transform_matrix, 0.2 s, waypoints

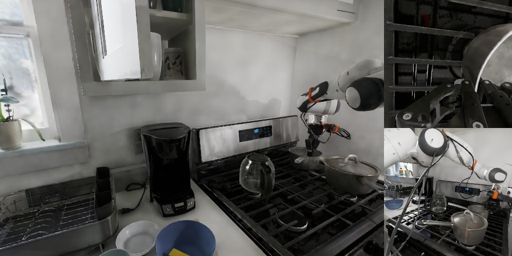R 603 -407 100, -5 21 -98, -9 97 21, 8. Camera 39 643 497, 86 -46 -23, -47 -88 -2
matrix: -0.994 -0.094 -0.048 0.603 -0.102 0.972 0.211 -0.407 0.027 0.214 -0.976 0.100; gripper: 0.008

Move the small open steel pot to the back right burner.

matrix: -0.993 -0.115 -0.030 0.608 -0.119 0.968 0.220 -0.406 0.004 0.222 -0.975 0.087; gripper: 0.000
